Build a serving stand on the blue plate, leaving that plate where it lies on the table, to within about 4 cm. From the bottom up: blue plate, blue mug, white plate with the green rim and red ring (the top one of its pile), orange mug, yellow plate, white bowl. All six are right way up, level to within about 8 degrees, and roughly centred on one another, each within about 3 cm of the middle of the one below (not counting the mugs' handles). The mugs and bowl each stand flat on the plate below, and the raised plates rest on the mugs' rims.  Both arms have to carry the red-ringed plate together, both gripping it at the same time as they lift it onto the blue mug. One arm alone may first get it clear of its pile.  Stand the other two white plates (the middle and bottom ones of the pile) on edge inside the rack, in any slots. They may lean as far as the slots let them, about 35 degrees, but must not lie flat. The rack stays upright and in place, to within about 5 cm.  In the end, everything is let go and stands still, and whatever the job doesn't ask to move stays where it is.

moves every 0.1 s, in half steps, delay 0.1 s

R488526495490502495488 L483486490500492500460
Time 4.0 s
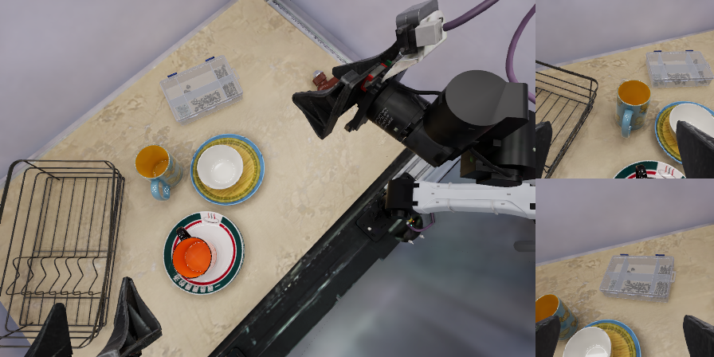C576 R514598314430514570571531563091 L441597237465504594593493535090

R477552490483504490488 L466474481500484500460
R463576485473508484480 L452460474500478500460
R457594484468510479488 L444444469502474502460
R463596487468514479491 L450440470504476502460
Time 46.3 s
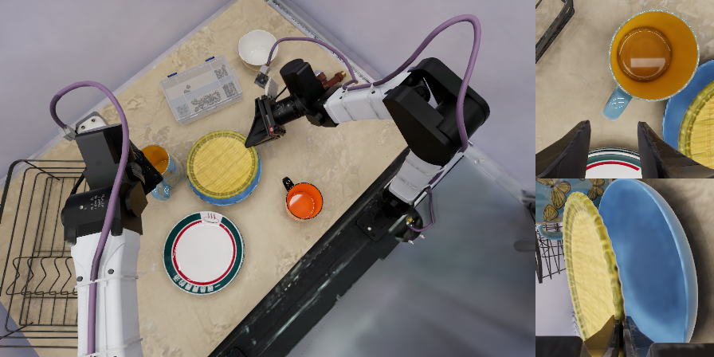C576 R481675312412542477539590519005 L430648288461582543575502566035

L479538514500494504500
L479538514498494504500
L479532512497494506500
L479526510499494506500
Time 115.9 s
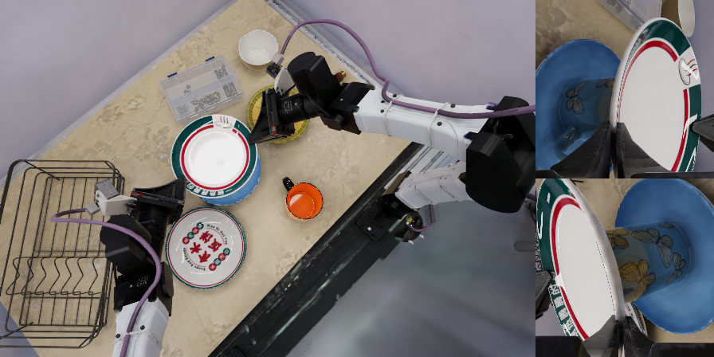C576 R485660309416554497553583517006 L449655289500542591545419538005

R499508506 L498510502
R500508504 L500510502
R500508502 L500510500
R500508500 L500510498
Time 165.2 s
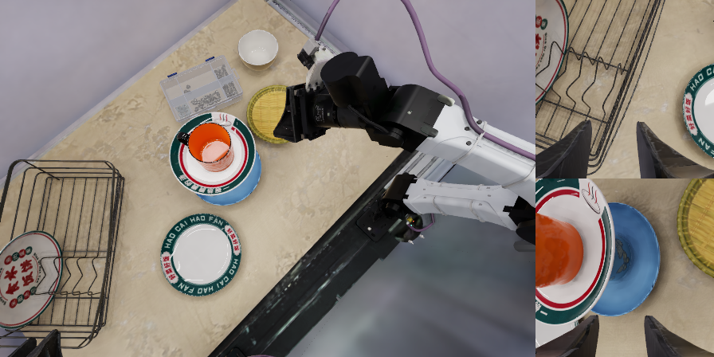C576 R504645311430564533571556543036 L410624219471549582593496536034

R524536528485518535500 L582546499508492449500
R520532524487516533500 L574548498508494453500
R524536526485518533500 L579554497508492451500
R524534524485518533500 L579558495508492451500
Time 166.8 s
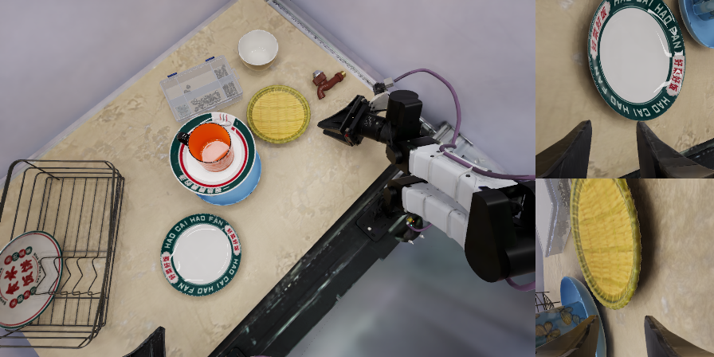C576 R531680328430550551547586481036 L441657211487557581555436553034

R505492512508502519500 L548558504509490445500
R501490508509500515500 L546556506509488439500
R492484499509494511500 L533534509508492453500
R492482497509494509500 L523526512508494457500
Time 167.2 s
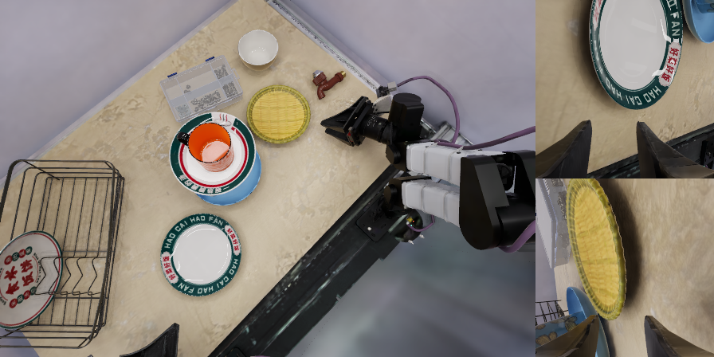C576 R533682331429546553541588478036 L446666211496558582535424555034

R493492493505494506500 L517522513507496462500
R495496492504496504500 L517524515507498462500
R495498492 L519524516505500466500
R497500494 L515518515504504472500
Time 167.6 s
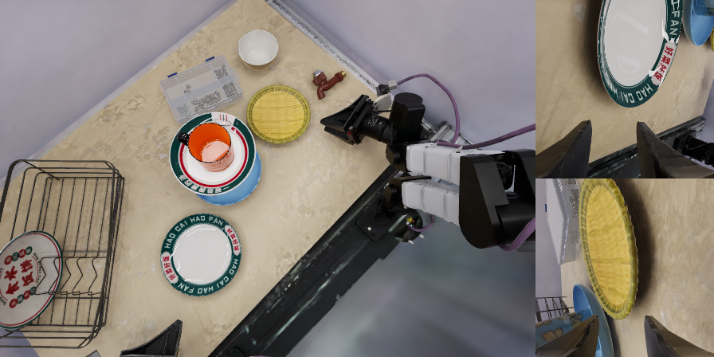C576 R532680331427543554540590482036 L447670212502557582519419556034

R498498498 L513514515504506476500
L513516515504506476500
L515516515504506478500
L513510513504504482500
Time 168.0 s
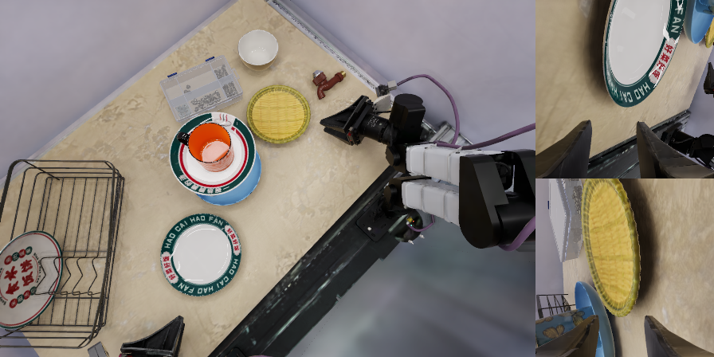C576 R532680330426542553539591483036 L447673213509557582511418556034

L515506509505504486500
L515500507505504490500
L518498506505504490500
L520498506505504492500
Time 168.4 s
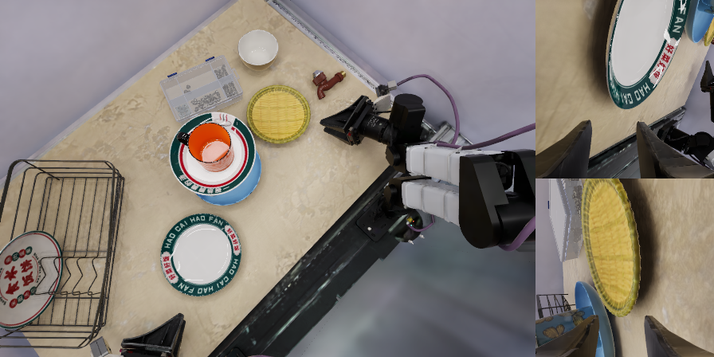C576 R532680330426542553539591483036 L447675214512557581508418556034

L518498506505504492500
L518498504505502492500
L512498503503502494500
L508498501
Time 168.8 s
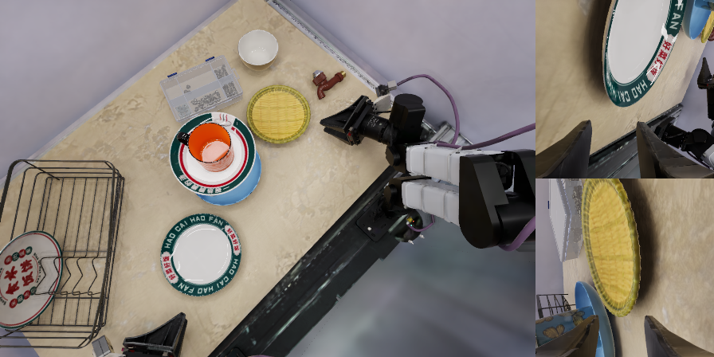C576 R532680330426542553539591483036 L448675214513556582508417555034

L506500501
L504500500
hold
hold
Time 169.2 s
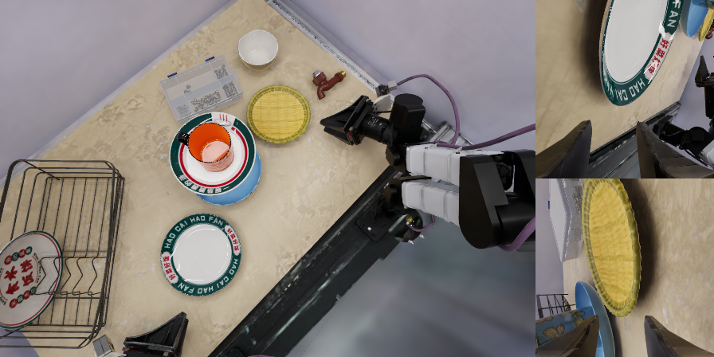C576 R532680330426542553539591483036 L448674215514555582507416554034

hold
hold
R493522509 L505526506
R484542519 L509550515
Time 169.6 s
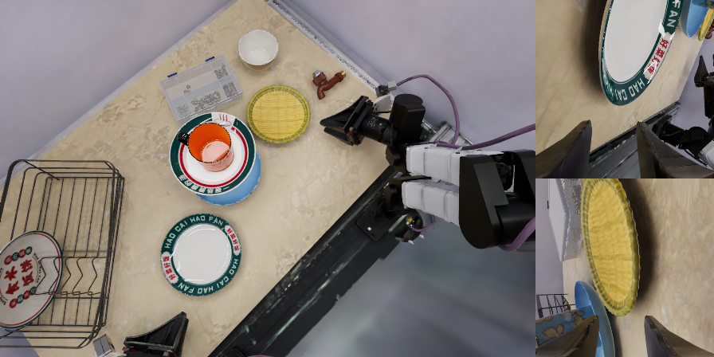C576 R532680330426542553539591483036 L449675215514555582506416554034

R469546533 L509564533
R458538543 L494560548501498506500
R457498557518504504500 L475540556503494514500
R500500500500500500500 L500500500500500500500
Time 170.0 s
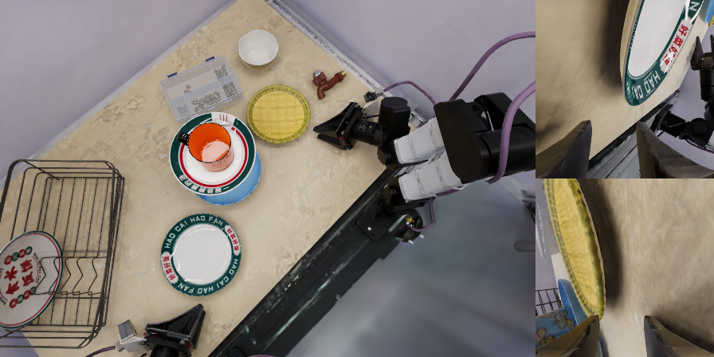C576 R529689328425547546540588475035 L456683217522554581502416555034

R500500500 L500500500500500500500
R513498487 L499496494
R509502489 L502498504502506504500
R501508490 L496498504501504506500
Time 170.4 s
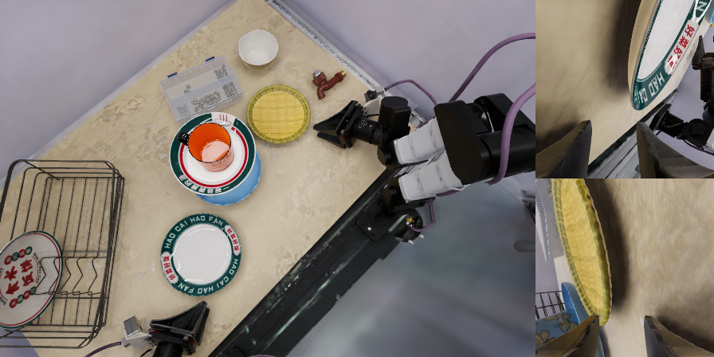C576 R528688329425546548539589477035 L458685219525554580500417556034

R501506492 L490498503503500506500
R501504494 L490498503501500506500
R500502496 L490498503501500506500
L490498503501500506500
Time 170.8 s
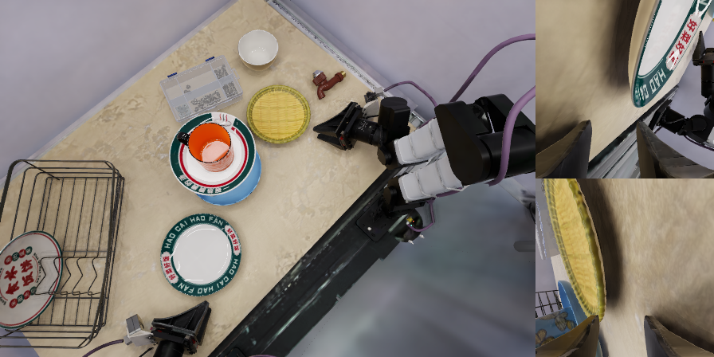C576 R529689329425547547540588475035 L459685219526554580500417556034

L490498503501500506500
L490498503501500506500
L492498503
L492498501
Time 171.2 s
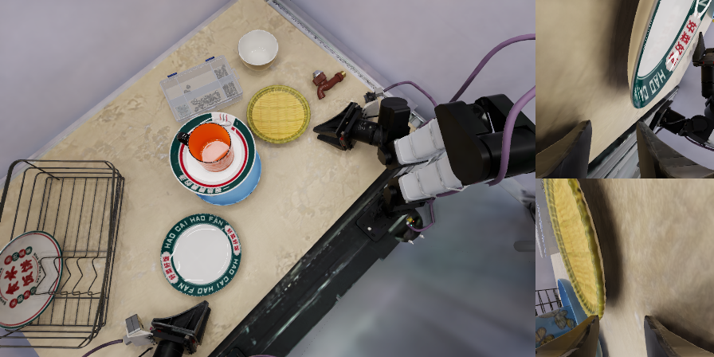C576 R529689328425547546540588475035 L459685219526554580500417556034

L494498501
L496498502
L496498502
R499490506506502499500 L484494501501496506500
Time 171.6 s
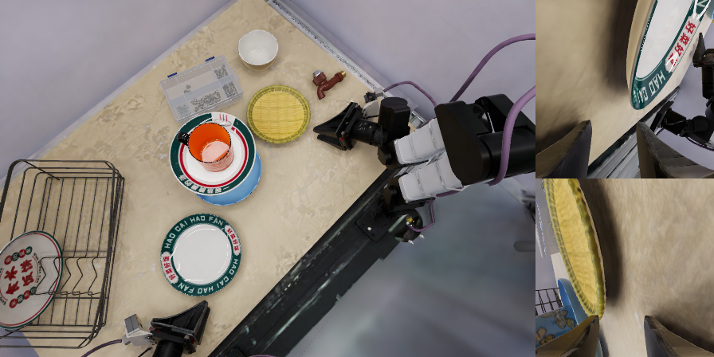C576 R529689328425547546540588475035 L458685219525554581501417555034

R499480510512504499500 L476490500501494510500
R499480510512504499500 L476490500501494510500
R498482518514506499500 L476494502501492512500
R500492524512508499500 L482500500499492508500
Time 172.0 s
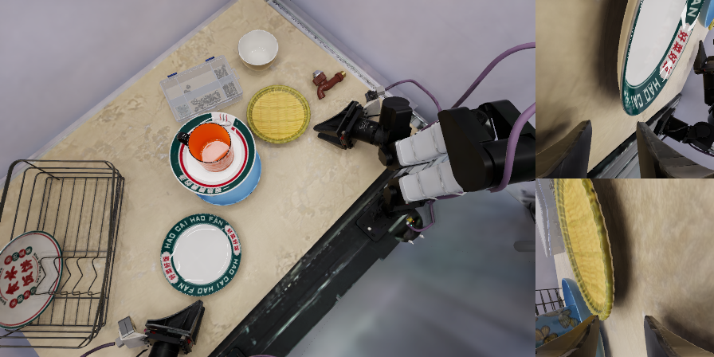C576 R529687329425545548539589478035 L455683219520553582505416553034

R500494528514508499500 L480504500497490508500
R500492524512508499500 L484508499498490504500
R496488526512506499500 L486512501496492502500
R492486527512506501500 L486516501494494497500
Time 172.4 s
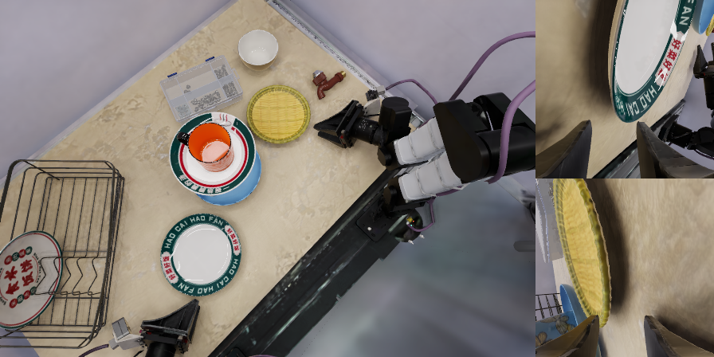C576 R529688330426545550540589479035 L453682220516552584509415551034

R489490529510504501500 L486518503494494496500
R489490529508504501500 L490516501492494495500
R491484531510504501500 L490512501494494499500
R493482530510504501500 L490508501496496502500
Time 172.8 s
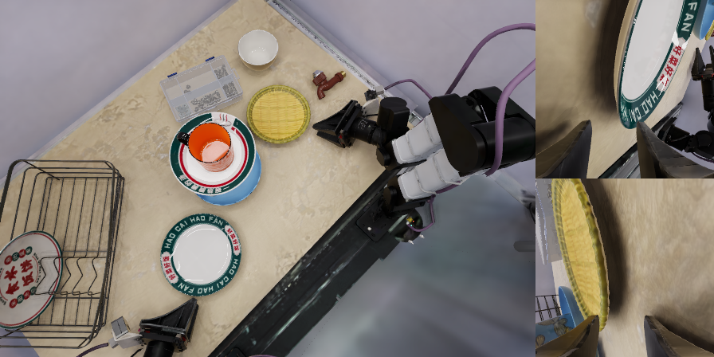C576 R528689331426545550540589479035 L452683221516552584507415552034

R494482528510504501500 L492506499496496502500
R494484526510504501500 L496508498494496499500
R494484526510504501500 L498508498494498497500
R494484524508504501500 L498508498
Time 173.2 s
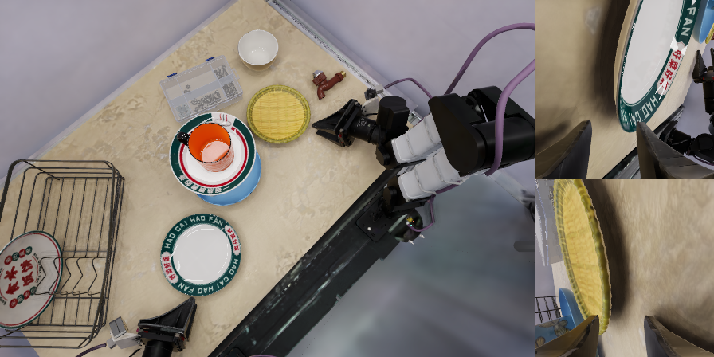C576 R528688332426544551540589480035 L451683221515553584507415552034

R496488518506504501500 L498506498
R499492510
R500496504
hold
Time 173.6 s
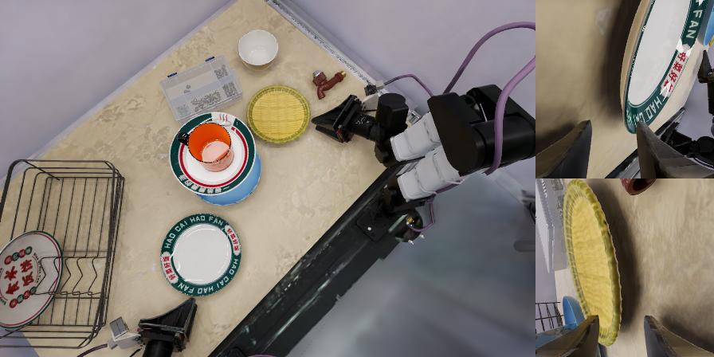C576 R528687335427543553540590482035 L451684221515554583506416554034

hold
hold
hold
hold
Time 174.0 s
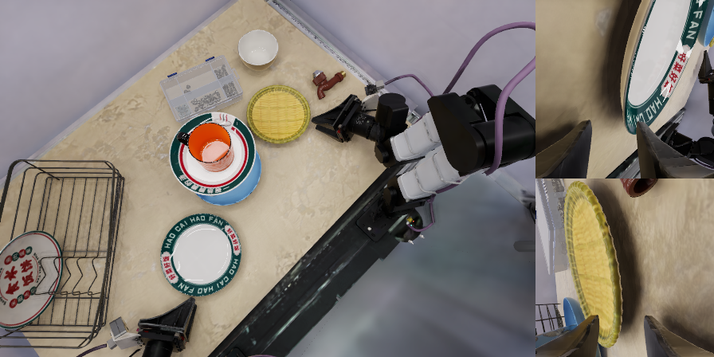C576 R528687335427543554540590482035 L450684221515554583506416554034

hold
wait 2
R492502503500498502500 L503500510
R483504507 L504504518
R475506512 L502506524
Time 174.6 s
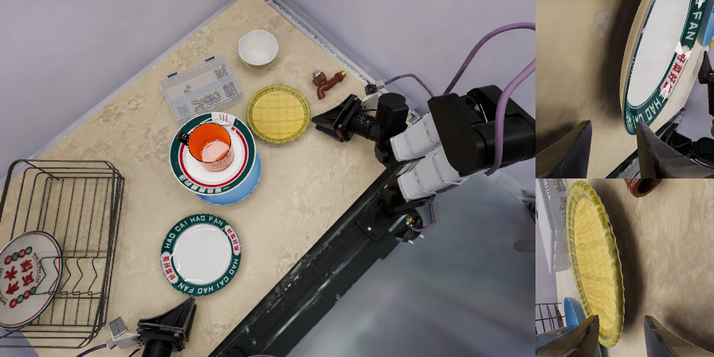C576 R527686335427542554539590483035 L450684221515554583507416554034

R475508516500500502500 L500508524
R478506520 L500512520500494500500
R480504520 L502514518498492500500
R482504521 L505516516498492498500
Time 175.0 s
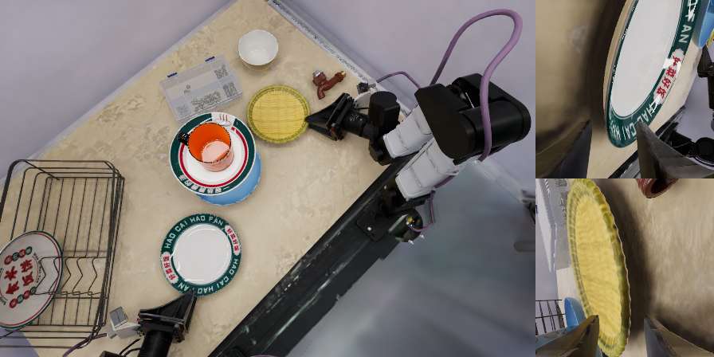C576 R523687336425542552539591484035 L450684226516554583508416553034

R482506519 L505518514498494498500
R491508513 L501516508498494498500
R497510510 L502514500
R501506506498504500486 L502512496498496500488
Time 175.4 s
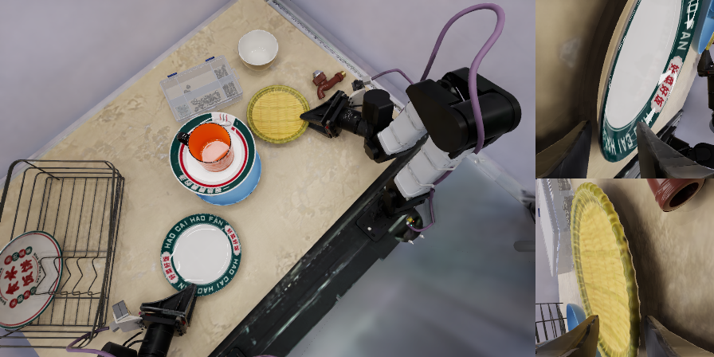C576 R520687338425541552539591484035 L451685229516554583507416553034

R504506504498504500486 L507512493498496500488
R504506504498502500489 L509512493498498500490
R502508502 L509512493
R502506502 L507510493
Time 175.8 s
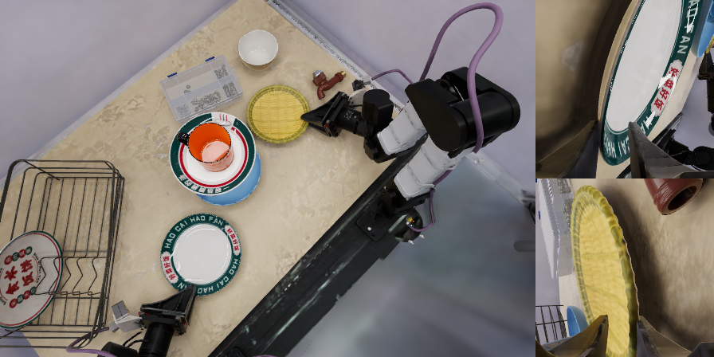C576 R520687339426541553538591484022 L450685229515554583507416553022

R502502502 L502506496
R502500502500502500478 L502502498500500502479
R502498502502502500478 L500500500500500500479
R502500502500502500487 L500500500500500500487
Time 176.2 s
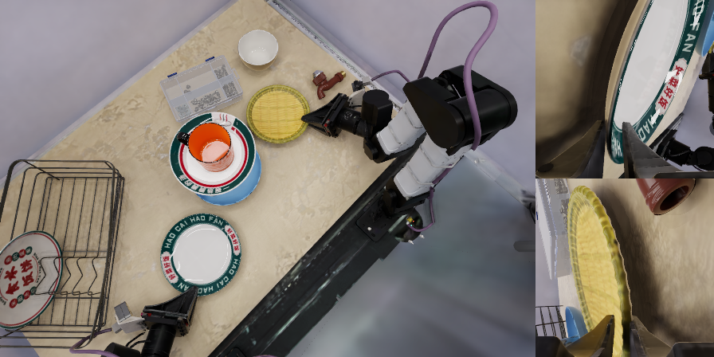C576 R520688339426541553539591483009 L451686228515554583506416554009

hold
hold
hold
R498496498
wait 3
R498478498 L500478500
R498458498 L500458500
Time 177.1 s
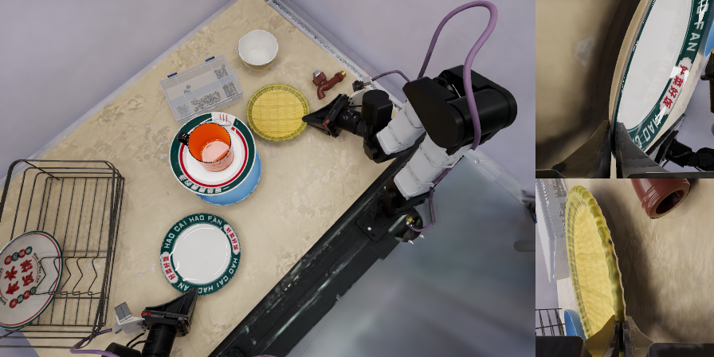C576 R520689339427542554539590483005 L451686228515555582506416554004

R500440498 L500438500
R500436498 L496426504
R500466496492498497496 L498446502
R501498492488498497496 L504472498497500492497
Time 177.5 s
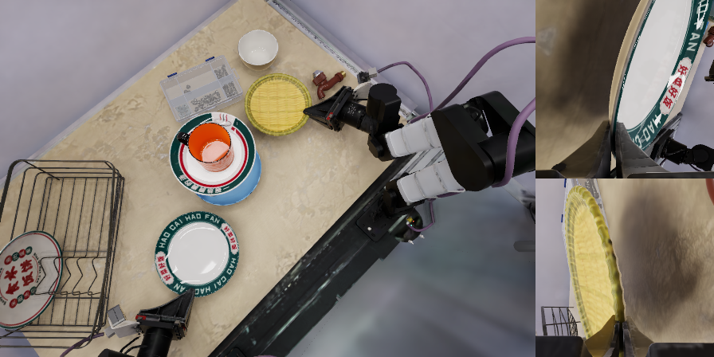C576 R520679340426537556537592488005 L451680228513553584509415553004

R501520490484498495496 L508492497495500490497
R501522490486498497496 L504494498497500494497
R499512494492498497496 L500492502
R498506498 L496490504
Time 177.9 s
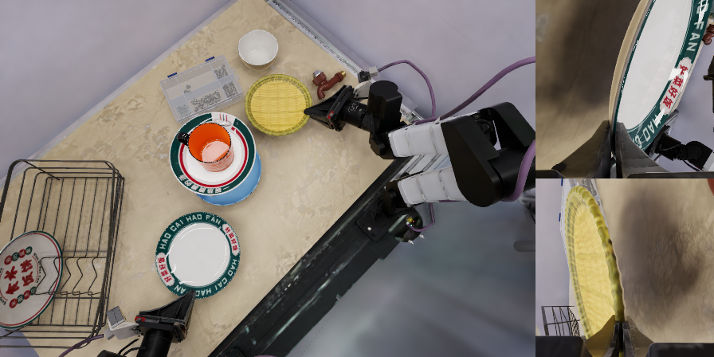C576 R520678339426540555538591485005 L452678227514555582507416554004

R498504498 L494488505
L494488505
L496492504
R496496502
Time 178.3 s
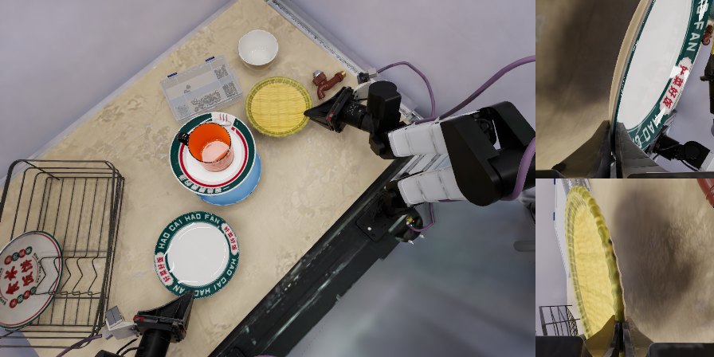C576 R520679338427542554539590483005 L451676228514555582506416554004

R498494502
hold
hold
hold
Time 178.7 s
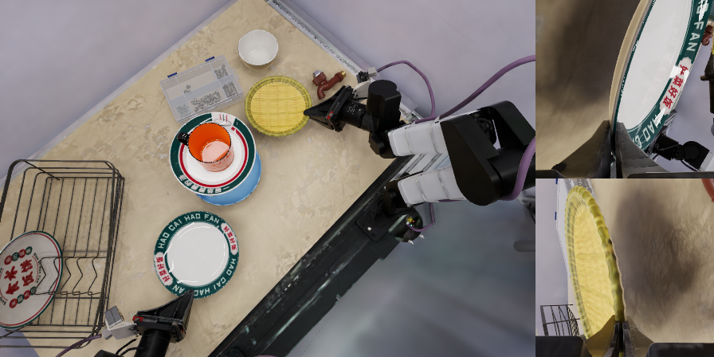C576 R520678339426541553539591483005 L451676228514555582506416554004

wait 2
R499476512500496500496 L494478501495506512497
R496454522502494500496 L486458501486510523497
R493416540502488500496 L476436500479516534497
R494392548502484500496 L474430496474518542497
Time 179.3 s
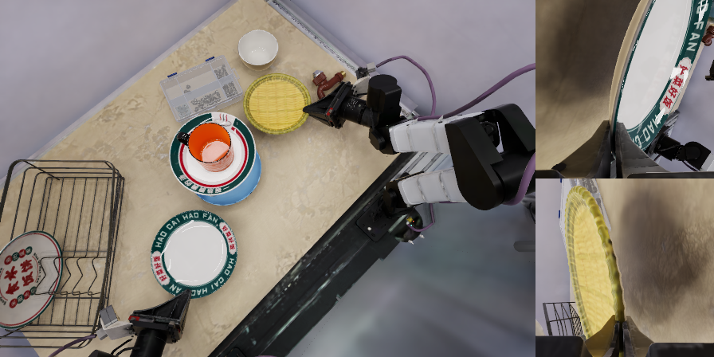C576 R519674341425541552538591484005 L450671229513557581512418556004

R489384539496480498496 L479442486468518541497
R484390523492474495496 L484454481462518541497
R471402487486468495496 L482456476460518541497
R463408465484466495496 L476454478460516543497
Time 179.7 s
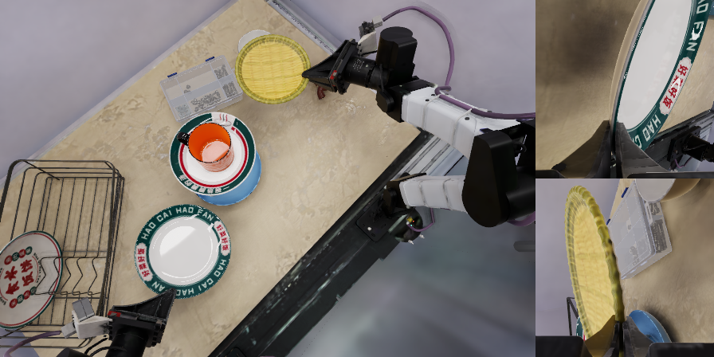C576 R516651351420536548538592494005 L446658231507566575535428560004

R451414436484464495496 L472454478460516545497
R441416415486460495496 L470454475460516547497
R431420396488458495496 L466452475460516547497
R431424390490460495496 L462450475460514549497
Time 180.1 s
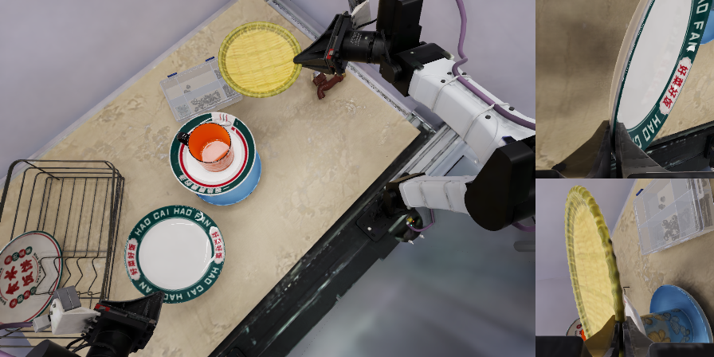C576 R508635346414537534539592499005 L443647231499576565555446564004

R438442398490466495496 L462456477462512545497
R446456407490470495496 L464462477464510541497
R453466420492474495496 L464468475467510537497
R450478423492476495496 L464468477469508537497
